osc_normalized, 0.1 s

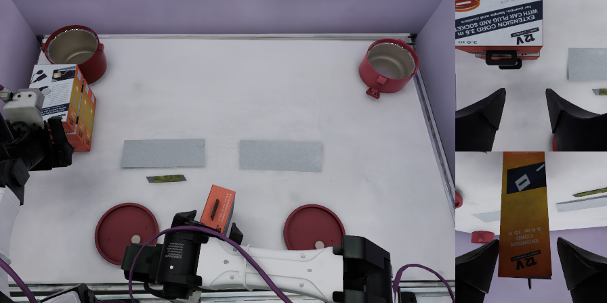R 165 41 132, 43 -15 -89, 33 94 0, 78. L 339 383 143, 74 -2 -68, 2 -100 5, 58. Camera -2 28 854, 42 -3 -91, -3 -100 2

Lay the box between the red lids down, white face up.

[-0.051, 0.022, 0.009, -0.006, -0.036, 0.013, -0.91, -0.061, -0.164, 0.050, -0.086, 0.087, 0.052, -0.43]
